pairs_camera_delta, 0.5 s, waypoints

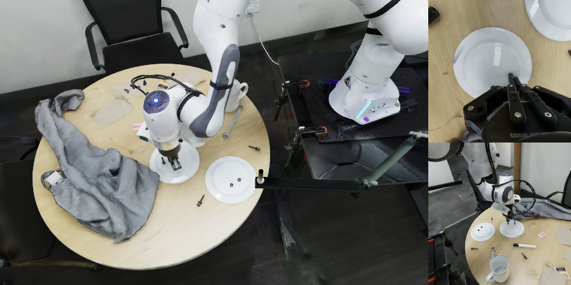R -141 77 981, 2 52 85, 41 77 -48, 7. Camera 925, 0 -53 -85

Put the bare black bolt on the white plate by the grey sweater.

position x=-1 y=-3 z=-1 rotation rx=-0.5 ry=-0.4 rz=+0.0 grip=-7
